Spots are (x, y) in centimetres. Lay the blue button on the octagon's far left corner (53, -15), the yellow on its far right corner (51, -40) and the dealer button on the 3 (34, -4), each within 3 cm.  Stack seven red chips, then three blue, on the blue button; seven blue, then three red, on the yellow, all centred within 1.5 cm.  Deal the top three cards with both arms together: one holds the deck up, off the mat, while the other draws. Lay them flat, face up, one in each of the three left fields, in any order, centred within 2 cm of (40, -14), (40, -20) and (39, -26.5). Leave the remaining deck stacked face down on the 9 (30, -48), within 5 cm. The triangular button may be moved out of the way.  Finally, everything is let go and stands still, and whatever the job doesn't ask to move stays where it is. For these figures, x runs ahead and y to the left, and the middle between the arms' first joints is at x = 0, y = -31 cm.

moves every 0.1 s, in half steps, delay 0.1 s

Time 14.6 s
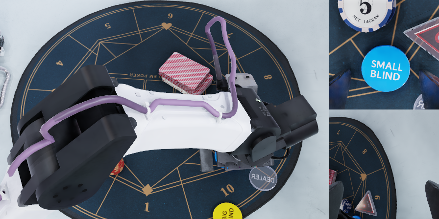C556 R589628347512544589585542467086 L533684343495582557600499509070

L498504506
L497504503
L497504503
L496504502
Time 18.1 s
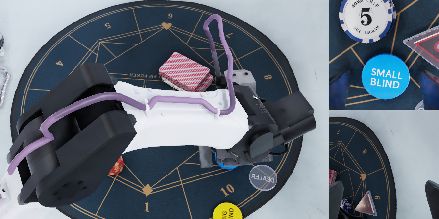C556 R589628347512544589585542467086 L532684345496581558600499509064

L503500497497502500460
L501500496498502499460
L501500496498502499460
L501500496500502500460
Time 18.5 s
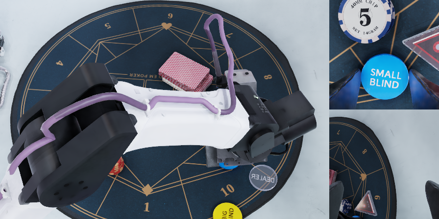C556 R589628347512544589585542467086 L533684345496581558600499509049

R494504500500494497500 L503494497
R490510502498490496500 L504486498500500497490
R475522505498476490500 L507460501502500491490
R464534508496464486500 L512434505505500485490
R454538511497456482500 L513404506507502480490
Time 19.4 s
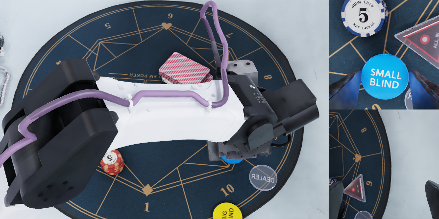C556 R583638349497550586594532485086 L534675345501581558599493508049

R456516512505458485500 L446444578508508491490
R464508511505468488500 L460450568509506492490
R464512511505468488500 L470446569512510489490
R462514510505466488500 L475440566513514488490
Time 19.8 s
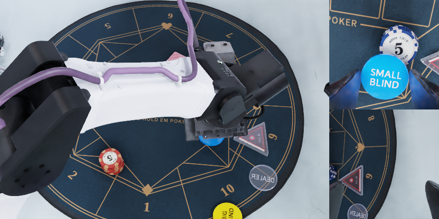C556 R579641350486552584596527499086 L524675353500582557600496507049

R458520512503462487500 L467440572512516486490
R465514510503468490500 L475438566512512486490
R465514510503466490500 L472438576515510486490
R464514508505466488500 L472442573515512489490
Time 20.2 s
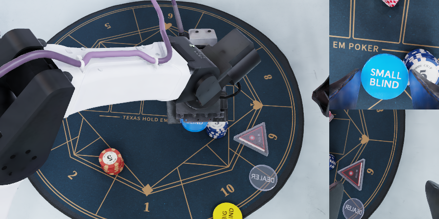C556 R575645351478555581597522511086 L516675361502583555600497502049

R457518510505460488500 L463444577513516490490
R462514507505468491500 L474442564515512489490
R464514508505466491500 L468438570516512487490
R462516507503466490500 L470438572516514487490
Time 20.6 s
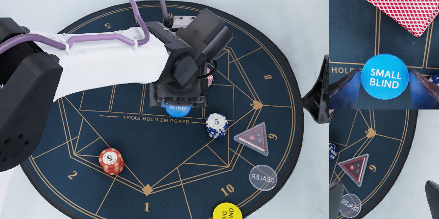C556 R571648352470557576595518524086 L509676369503584554600498497049

R458520509503460487500 L463438579515516489490
R462514507503468490500 L474438570518512489490
R464506508505466491500 L467440575516512490490
R461502511508466491500 L470440577518514492490
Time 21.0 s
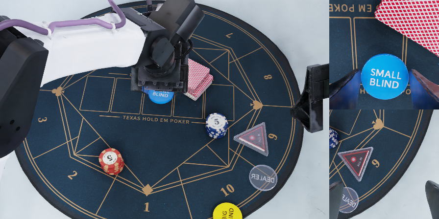C556 R567653352463561570592514537086 L501676377505585552600498493049

R457506513506460490500 L465440586518516492490
R463498516508468494500 L476440577519512490490
R463492518511466494500 L474442586518512492490
R460488521511466494500 L472452584516514493490
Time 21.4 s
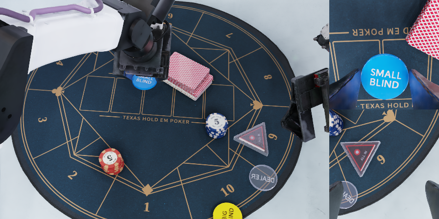C556 R563659352457566562587511548086 L493674385508585552599498488049

R455492522511460491500 L466456592515516495490
R460490519510466495500 L470464575514512496490
R462492517510466495500 L463466577513512498490
R462494517508464494500 L465464578513514498490
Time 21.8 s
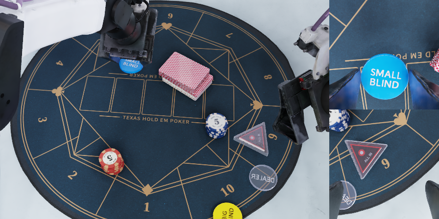C556 R559661353452568555580507560086 L486673395510585552599498483049

R453498518507460492500 L460462590513516498490
R461496514507466495500 L470462572513512498490
R461504509505466494500 L460470571511510499490
R459510507504464493500 L460476568511512499490
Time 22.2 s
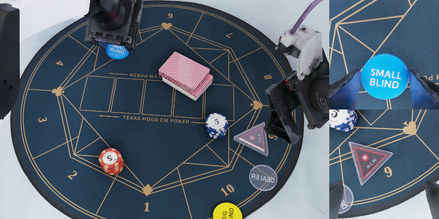C556 R555664355448571548571504570086 L479674404512585552598499479049

R454514508502460491500 L460478574511514499490
R461508506501468496500 L472476560511512499490
R472512502501476498500 L481488544511508499490
R480512501502482501500 L497494531513506498490
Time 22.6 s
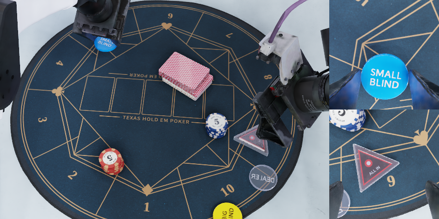C556 R551668356446573541562501579086 L473676411514585551597500474049

R480516501503486503500 L505500528514504496490
R479516503503486503500 L508504528515504495490
R479512503505488504500 L506502526512502495490
R480512499505490504500 L506498526512502495490
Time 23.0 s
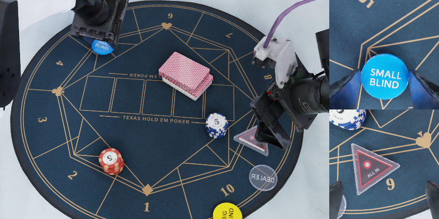C556 R550671357446575539558501581086 L471679412514586550596501473049

R483512496502490504500 L508492528515502495490
R484510494502492504500 L508490528515500495490
R484508494502492504500 L506490526515500495490
R485506493500492506500 L506490524514500496490
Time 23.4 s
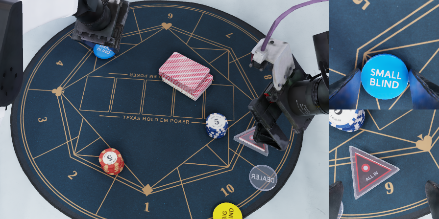C556 R550673357445574539557499582086 L471683412515585550596500471049

R485506493499492504500 L506492521511500496490
R485504493499492504500 L504494517510500498490
R485502493499492504500 L503494515508500497490
R485500493499492504500 L504494514508500497490
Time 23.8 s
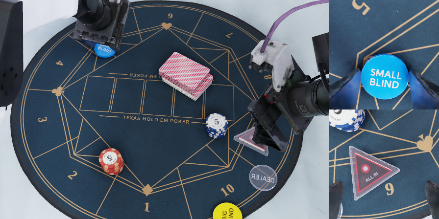C556 R549674357445574539557499582086 L472683413515584552596500471049

R485500493499492504500 L502494513508500497490
R487500494500494503500 L502494513507500498490
R491500495 L501494511507500498490
R495500496 L501494508
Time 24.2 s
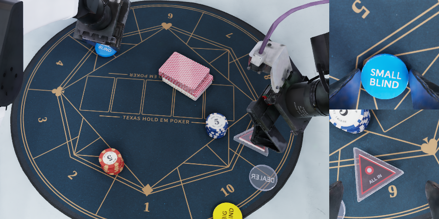C556 R548674357443573537555500584086 L472683414516583553596500471049

L501494508
L499494504
L497494503
L499494502
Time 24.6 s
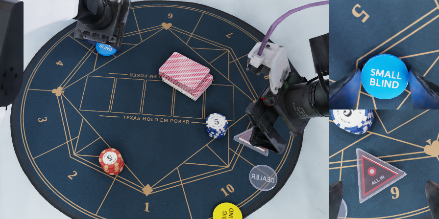C556 R548674356443573537554501584086 L472683415517582554596500471049

L499494502
L499494502
L499496502
L499496502
L499494502
L499496502
L499496502
R497500503500500500500 L499496502
R495504503497500500500 L499496502
R490516505496500499500 L499496502
R489528504493500499500 L499496502
R490528505 L499496502
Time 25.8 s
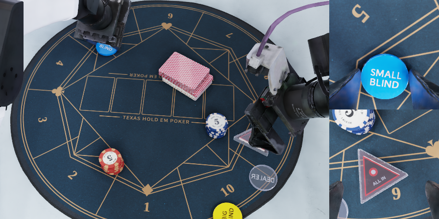C556 R547675356442573536554501584086 L472683415517582554596500471049

R495528506 L499496502
R499524507 L499496502
R499524507 L499496502
R500530503 L500496500
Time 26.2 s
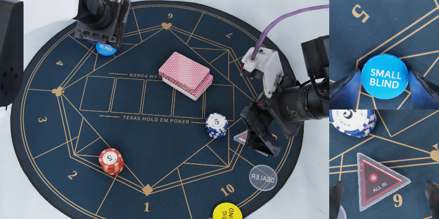C556 R546677356442574535553502585086 L472683415517582554596500471049

R502526501 L500496500
R500526500 L499496502
R500526500 L500496500
R500524500
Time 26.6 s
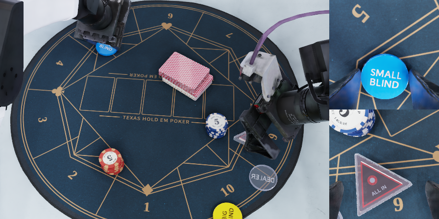C556 R546680357442574535553502585086 L472683415517582554596500471049

R502518501
R502512501
R502510501
R501510498
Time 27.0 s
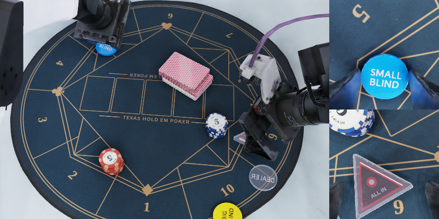C556 R546682357442574535553501585086 L472683415517582554596500471049

R501510498
R501510498
R501508498
hold
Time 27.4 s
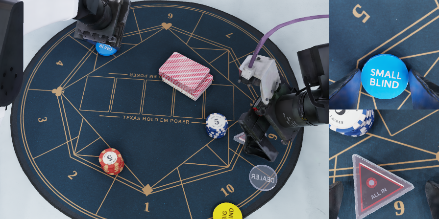C556 R546683357442574534553503585086 L472683415517582554596500471049

hold
hold
hold
R502500501501500498460
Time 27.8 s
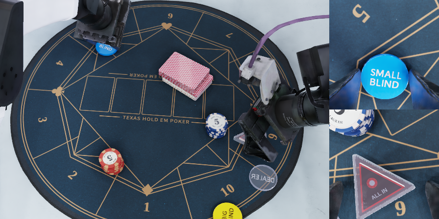C556 R546683356442574534554503584086 L472683415517582554596500471049

R502500501501500498460
R502500501501500498460
R500500500501498498460
R500500500501498498460
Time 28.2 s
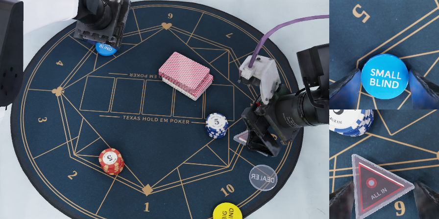C556 R546683357443574534554503584061 L472683415517582554596500471049

R500500500501498498460
R500492503503500500490
R500484506504500501490
R499458510511500502490
R498430514517500504490
R490398515523500507490
R481376513526498507490
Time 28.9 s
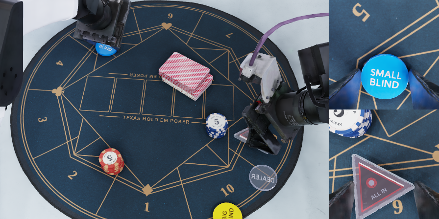C556 R546680357443573537554500584061 L472683414516583554596500471049

R457404492516500506490
R437438475506502502490
R425472459496504502490
R446488467493506499490
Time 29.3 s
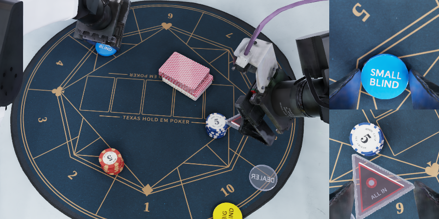C556 R538668355440568542551493586061 L472683414516583554596500471049

R454488471493512499490
R451488471494514500490
R435488462493512502490
R445486472495510503490
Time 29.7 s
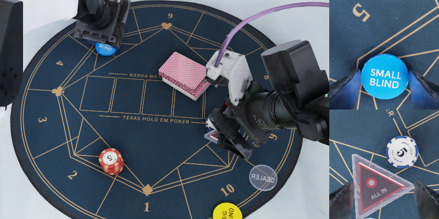C556 R530669350442571539552495585061 L472683414517583554596500471049

R447484476496512502490
R443484480496514502490
R427486472496512502490
R438484481496510502490
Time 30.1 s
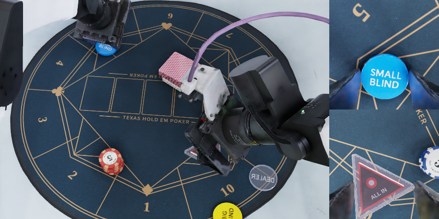C556 R519670341443573536552498586061 L472683415517583554596500471049

R441490483496512502490
R439494485496514502490
R432500478496514502490
R448494487497512503490
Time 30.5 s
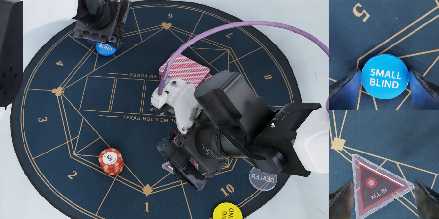C556 R511671336444575535553500585061 L472683415517583554596500471049

R468504504500512506490
R480508520503512508490
R482516521503510508490
R484522518505508507490
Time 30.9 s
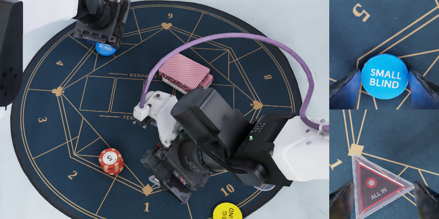C556 R506675332446577533554502584061 L472683415517583554596500471049

R490518512503506505490
R492514509503504505490
R491508511505504507490
R492510509505504507490
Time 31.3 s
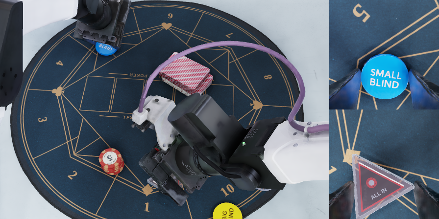C556 R505680333446577534555502583061 L472683415517582554596500471049

R492512509503504505490
R493510508503504505490
R492506509503502505490
R493502508503502505490
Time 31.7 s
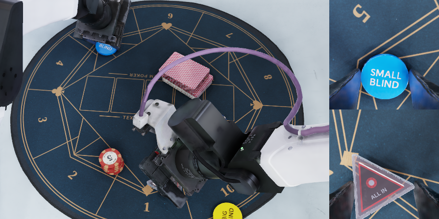C556 R505682333446576535556502583061 L472683415517582554596500471049

R493500508
R493498508
R495496506
R495496506
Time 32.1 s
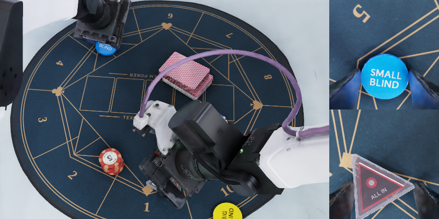C556 R504683333445576535556502583061 L472683415517582554596500471049

R496496505
R498496506
R499498504
hold
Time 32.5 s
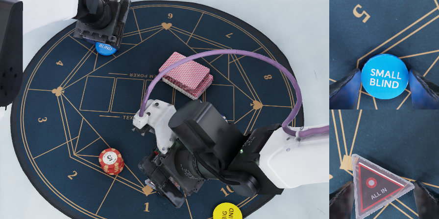C556 R504683334444575536556502583061 L472683415517582554596500471049

hold
hold
hold
R502500501498502499519
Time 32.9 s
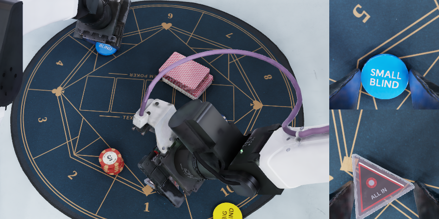C556 R503682334444575536556502583061 L472683415517582554596500471049

R502500501498502499519
R502500501498502499518
hold
hold
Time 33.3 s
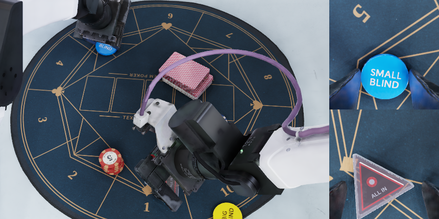C556 R504682334444575536557502582079 L472683415517582554596500471049

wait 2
R500488500
R500476500
R501444498
R504408498502504501500
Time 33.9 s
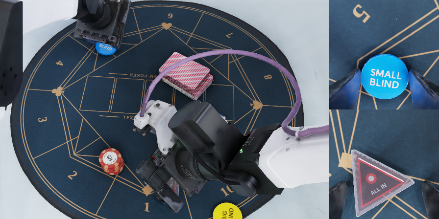C556 R505683333446577535557502582079 L472683415517582554596500471049

R521398484502514501500
R543404468500524500500
R555436458495526496500
R568468445489532491494
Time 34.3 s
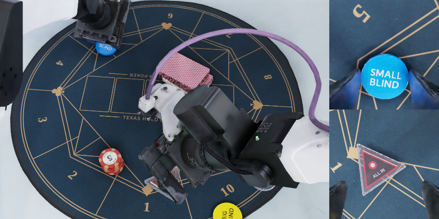C556 R507670332447575540562502578079 L472683415517582554596500471049

R581490440488536487494
R582502441488534487495
R584504443488534487500
R577504450489534488500
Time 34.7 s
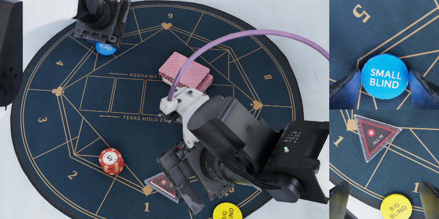C556 R516666324456579543573503568073 L472683415517582554596500471049

R572506453492530488500
R563508457494526489500
R549510471495518490500
R537518482497514492500
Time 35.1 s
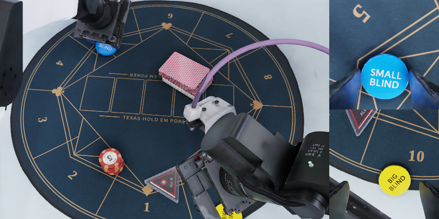C556 R524666318464582545581504558073 L472683415517582554596500471049

R526526488498508493500
R522530490500506494500
R516530490
R508524494
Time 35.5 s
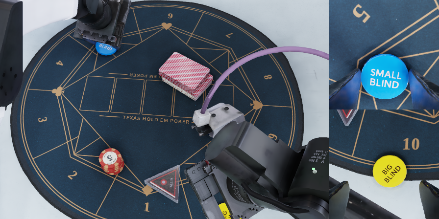C556 R527668317469584545584502554073 L472683415517582554596500471049

R503520497
R501518498
R500520500
R501516498
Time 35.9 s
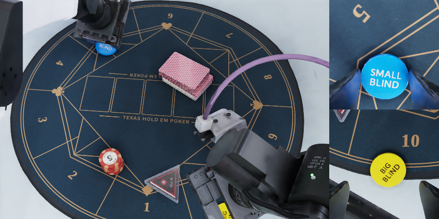C556 R528671316469584545585502553073 L472683415517582554596500471049

R500512500
R500508500
R500506500
R501506498
